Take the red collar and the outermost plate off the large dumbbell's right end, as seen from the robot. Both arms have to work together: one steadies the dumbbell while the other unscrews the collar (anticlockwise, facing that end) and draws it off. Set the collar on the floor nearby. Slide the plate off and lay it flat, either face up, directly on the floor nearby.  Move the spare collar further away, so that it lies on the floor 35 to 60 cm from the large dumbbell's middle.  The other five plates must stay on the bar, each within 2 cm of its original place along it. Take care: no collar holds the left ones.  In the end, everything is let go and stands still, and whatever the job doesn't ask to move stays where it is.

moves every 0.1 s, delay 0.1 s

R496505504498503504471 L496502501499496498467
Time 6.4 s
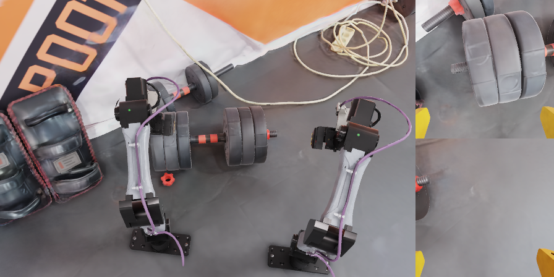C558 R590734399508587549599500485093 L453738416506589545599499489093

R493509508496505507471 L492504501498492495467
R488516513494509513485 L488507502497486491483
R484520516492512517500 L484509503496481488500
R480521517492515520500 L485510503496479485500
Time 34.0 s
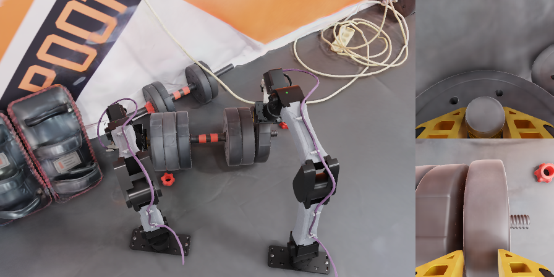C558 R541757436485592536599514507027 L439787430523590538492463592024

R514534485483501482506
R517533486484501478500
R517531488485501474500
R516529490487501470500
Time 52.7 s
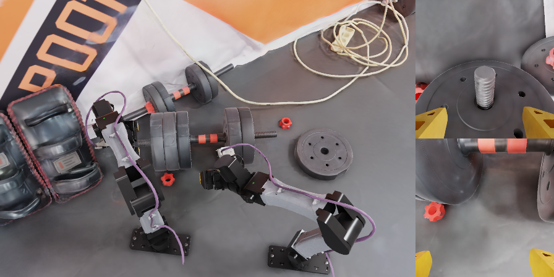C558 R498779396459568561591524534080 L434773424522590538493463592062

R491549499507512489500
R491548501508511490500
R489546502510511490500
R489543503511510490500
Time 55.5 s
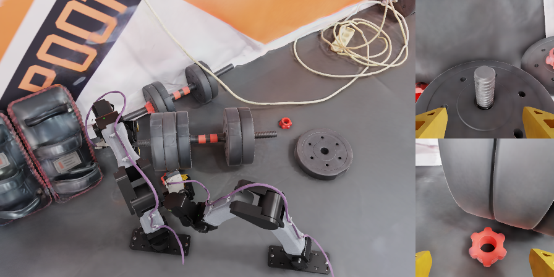C558 R462796396460536584590501543080 L434773424522590538493463592062

R510513498498501495500
R505508499498500497500
R501504500
R500501500
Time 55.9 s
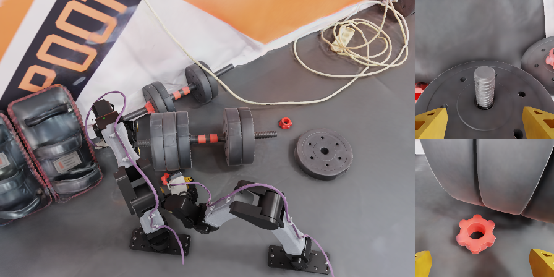C558 R464799396462539584591499541080 L434773424522590538493463592062

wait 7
R498499499
R498499499
hold
hold
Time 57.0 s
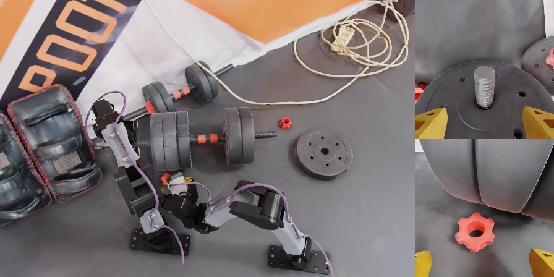C558 R464799395462539584591499542080 L434773424522590538493463592062

R497501503500498500482
R495504506500496500482
R491507510501494500490
R489510515501492501500
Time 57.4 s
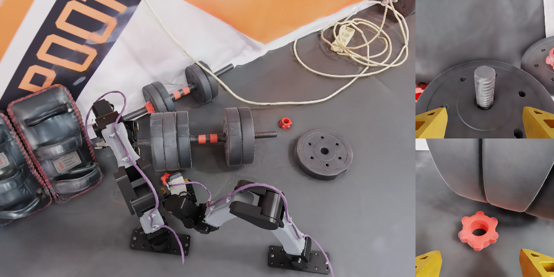C558 R463800395460540582589498545063 L434773424522590538493463592062

R490506514501494501500
R488502513502494503500
R485497511502493504500
R484497512503493505500
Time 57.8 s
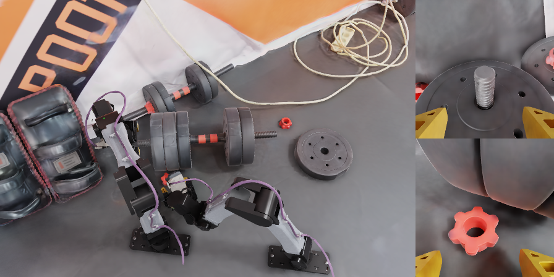C558 R462805398456543579587497550063 L434773424522590538493463592062

R486495511503495504500
R486492511503496505500
R484490511503496505500
R483490512503496506500
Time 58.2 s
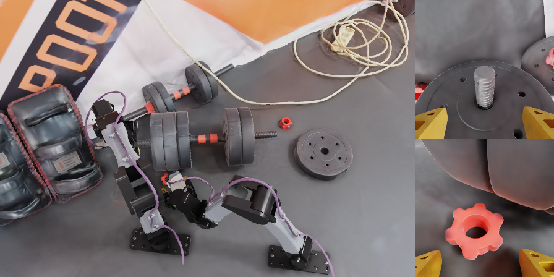C558 R461808400453544577584496554063 L434773424522590538493463592062

R484491514503496506500
R485492513503496506500
R487491510503496505500
R489491508503497504500
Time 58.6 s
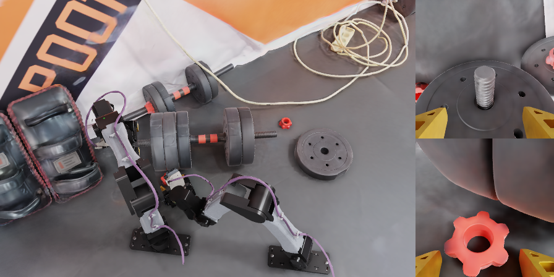C558 R460808402450542576583498556063 L434773424522590538493463592062

R490491506502498503500
R491491506502499504500
R491491506502499504500
R491491506502499504500
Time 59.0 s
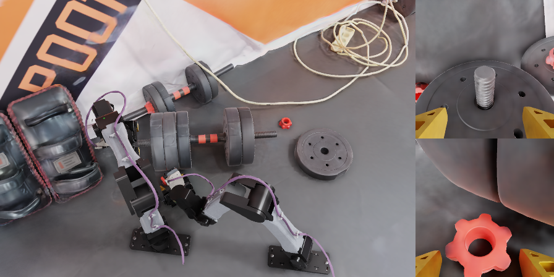C558 R459808402449542575582498557063 L434773424522590538493463592062

R493491506502500503500
R495492504502500503500
R497494503
R499497501
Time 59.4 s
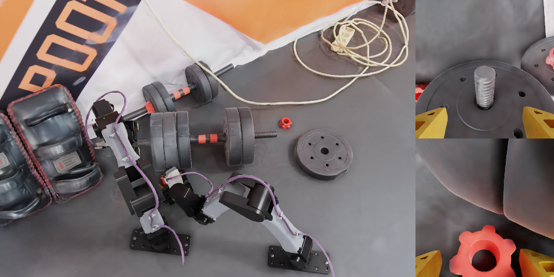C558 R457806404447540575582499558063 L434773424522590538493463592062

hold
hold
hold
hold
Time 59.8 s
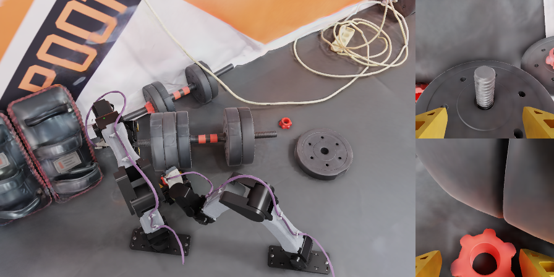C558 R457806404447539575582499558063 L434773424522590538493463592062

R500501500500500500460
R500501500500500500460
R500501500500500500460
R500500499500500500460
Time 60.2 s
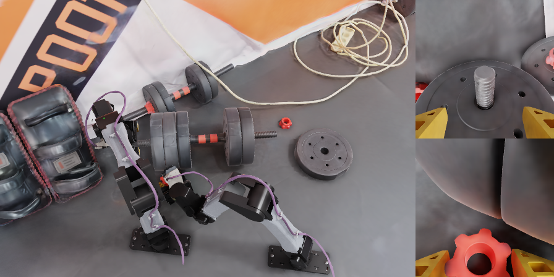C558 R457806404447539575582499557049 L434773424522590538493463592062

R500500499500500500460
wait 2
R502497499
R505494498
R511490487
R517487476
R524484465
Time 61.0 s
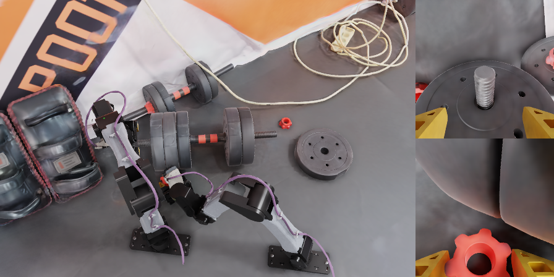C558 R460806401447540575581499558049 L434773424522590538493463592062

R527481459
R527479461
R530479465501503502490
R534482468501504502490
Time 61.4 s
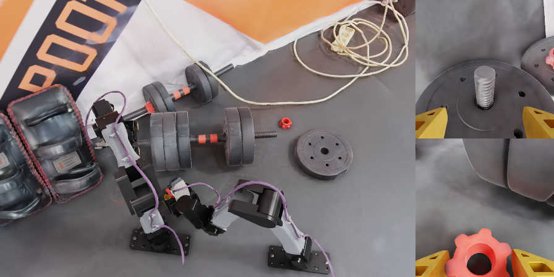C558 R465803389445541573579498561049 L434773424522590538493463592062

R536485468500504502490
R536486468500504503490
R536486468501504503490
R536488470501504503490
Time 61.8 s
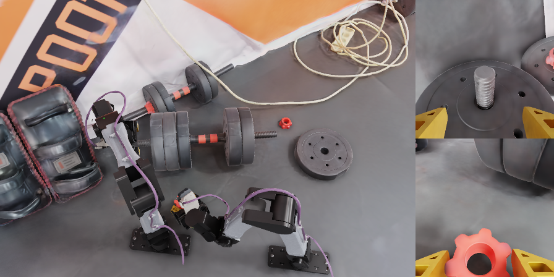C558 R473801377444541572578497563049 L434773424522590538493463592062

R537490470501504503490
R538491471501504503490
R539492472501504503490
R539493472501504502490
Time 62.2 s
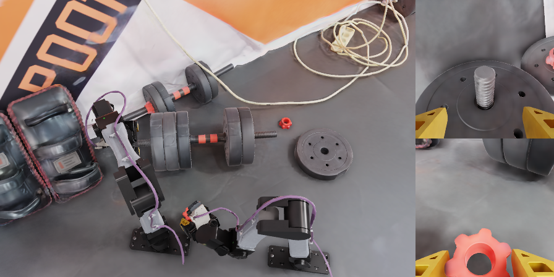C558 R481800365440539570576499565049 L434773424522590538493463592062

R541495472501505501490
R543497473501505499490
R545500475501506498490
R547503476501506497490
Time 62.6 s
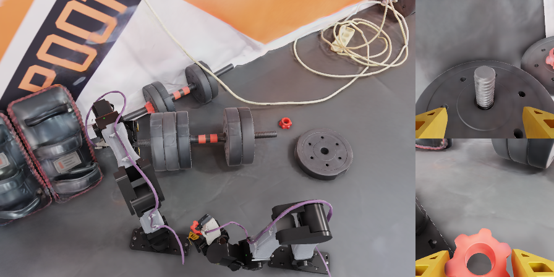C558 R488797352436538567573502568049 L434773424522590538493463592062

R547506479502507496490
R541507492503507496490
R537510497505508495490
R532511498505508496490
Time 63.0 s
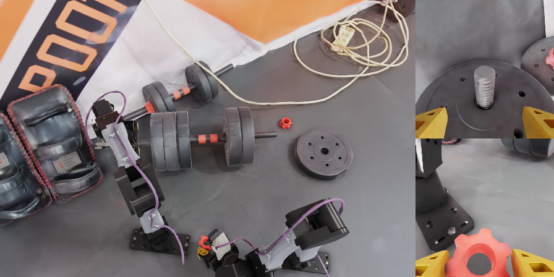C558 R494798343436539566573504568049 L434773424522590538493463592062

R529511494505507496490
R524509495506506497490
R520505499506507498490
R519502501506506499490
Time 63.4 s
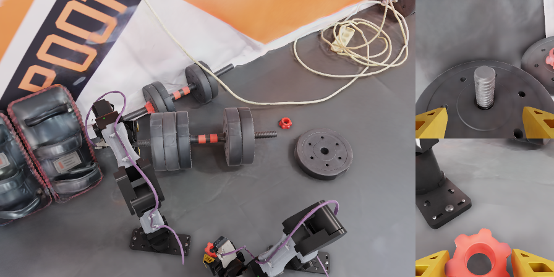C558 R498802337437541566574504567049 L434773424522590538493463592062

R518500503506506499490
R516498506507505499490
R514499509508504498490
R513501511508504498490
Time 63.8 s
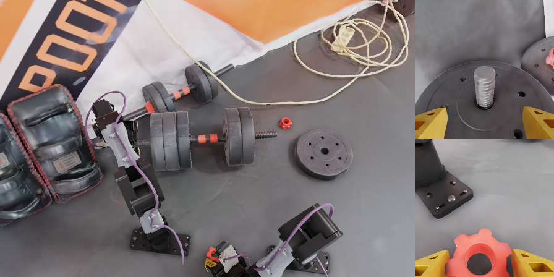C558 R500803335438542567575505566049 L434773424522590538493463592062

R512503511508503498490
R511502510508503499490
R511498510507503499490
R510496509507503500490
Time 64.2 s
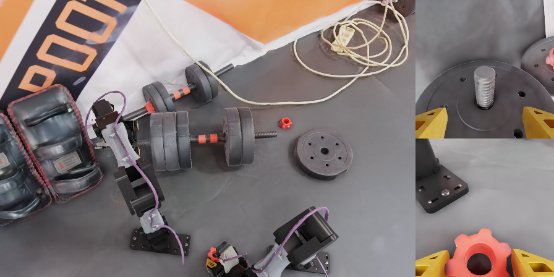C558 R500806336440542568575502566049 L434773424522590538493463592062

R510495509506502500490
R510495509507502499490
R510496509507502499490
R510496509506502499490
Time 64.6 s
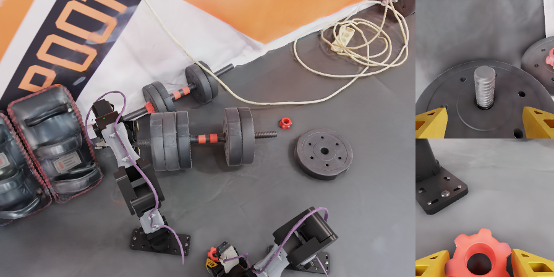C558 R500805336440540569576503565049 L434773424522590538493463592062

R509497507505501499490
R508499506504501498490
R506499504503500498490
R502499502
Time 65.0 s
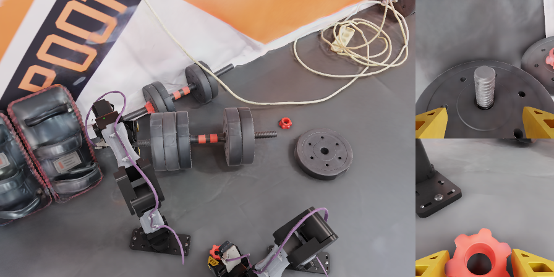C558 R502805338441538571577499564049 L434773424522590538493463592062

hold
hold
hold
hold
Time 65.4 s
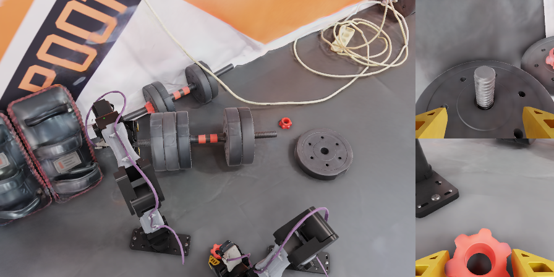C558 R503804338441538571577499564049 L434773424522590538493463592062

hold
hold
hold
R500500500499500500524
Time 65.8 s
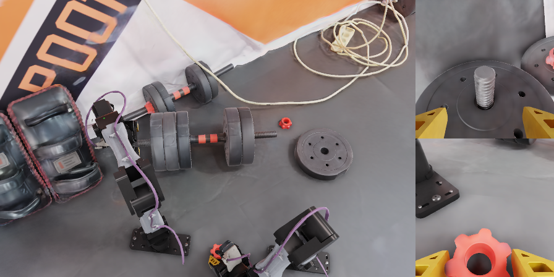C558 R503804338441538571577499564049 L434773424522590538493463592062

R500499500499500500524
R500494499499500500521
R500490500
R500478500
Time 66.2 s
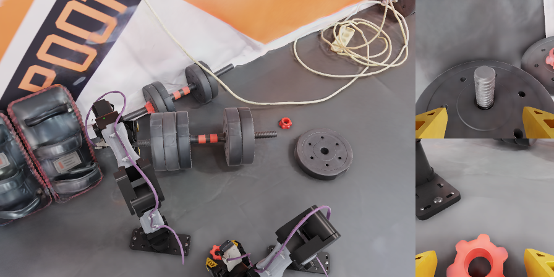C558 R503803338440537571577500564071 L434773424522590538493463592062

R500468500
R499459498
R498455498
R500471499502500496500
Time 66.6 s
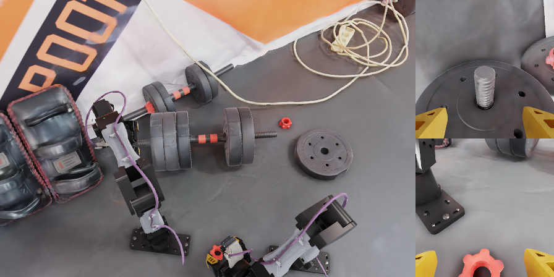C558 R502790338439537570577504564071 L434773424522590538493463592062

R502487501502500495500
R502499501503500494500
R500499500501500497500
R498498498
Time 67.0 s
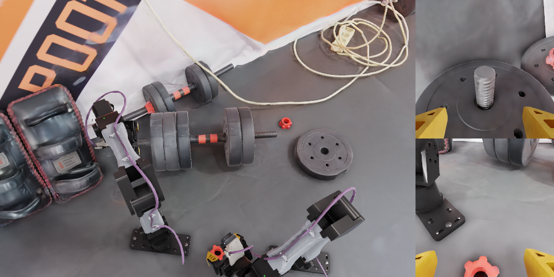C558 R503788338440537571577500564071 L434773424522590538493463592062

R497498498
R496498497
R496498497
R498500498
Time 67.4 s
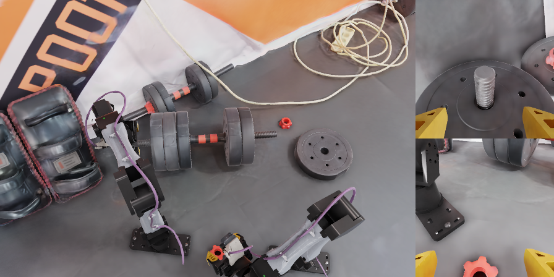C558 R503787338440537571577500564071 L434773424522590538493463592062

hold
R500503500
R500502500
hold
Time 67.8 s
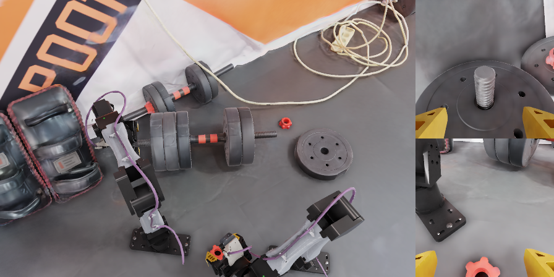C558 R503787338440537571577500564071 L434773424522590538493463592062

hold
hold
hold
hold
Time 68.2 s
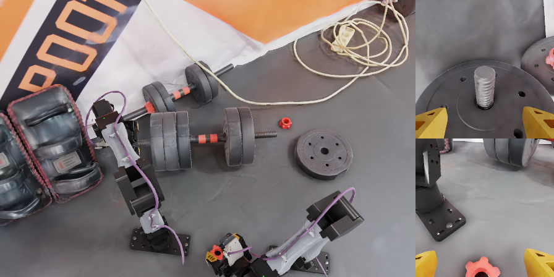C558 R503787338440537571577500564071 L434773424522590538493463592062

hold
hold
hold
hold
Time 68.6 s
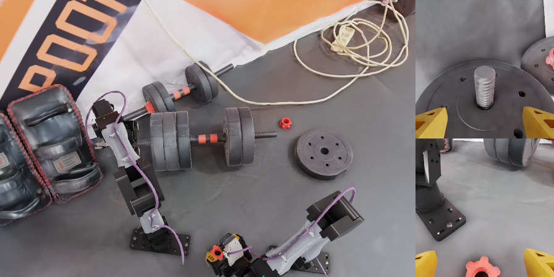C558 R503787338440538571577500564071 L434773424522590538493463592062

hold
hold
hold
hold
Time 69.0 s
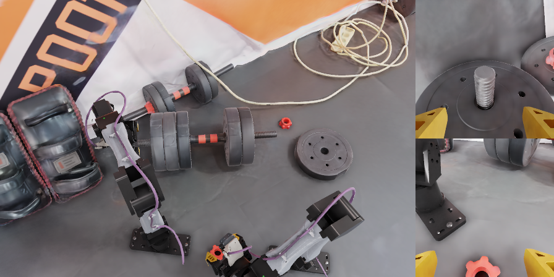C558 R502787338440538571576500564071 L434773424522590538493463592062

done
